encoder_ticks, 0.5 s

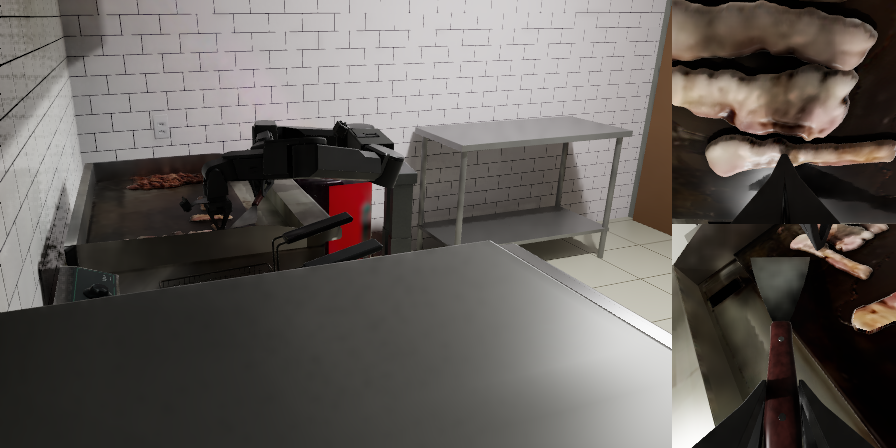R joints -91 17 86 -107 -109 -21 39, 495 136 429, 9 77 -63, 89 -35 -30, 24. L joints 110 -44 -116 82 115 47 -80, 616 320 386, -5 -1 -100, 24 -97 0, 0. Torso joints 100. Base. Camera 517 1983 995, -14 -93 -34, -99 14 0
1017,2245,3030,833,808,1809,2488,24,3299,1547,734,2982,3360,2578,1137,0,100,0,0,2048

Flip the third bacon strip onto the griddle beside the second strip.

1026,2245,3037,839,817,1823,2485,0,3316,1544,729,2983,3360,2559,1105,41,100,0,0,2048
